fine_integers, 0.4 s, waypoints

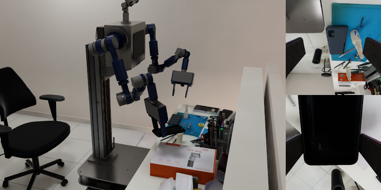R 440 -508 169, 15 13 -98, 70 -72 1, 79. L 407 137 141, -5 -46 -89, 100 -4 -3, 86. Base. Camera 796 -1849 876, -30 89 -34, 95 32 0
43967,-50825,16880,-28354,-11546,-2957,7908,40684,13704,14140,20023,19413,-5165,8592,0,0,0

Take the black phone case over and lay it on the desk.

43985,-50779,16959,-28352,-11556,-2959,6816,41522,8078,20540,23192,18851,-2716,8600,0,1,-20
